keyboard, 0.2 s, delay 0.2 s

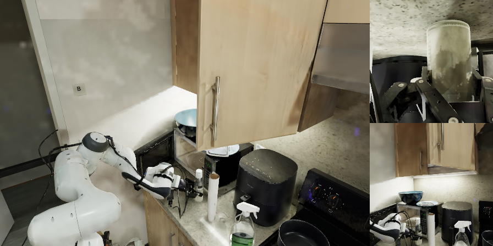R 90 926 1040, 88 46 10, -12 0 99, 54. Camera 986, 0 42 91, 100 0 0

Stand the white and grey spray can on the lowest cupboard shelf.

> x41
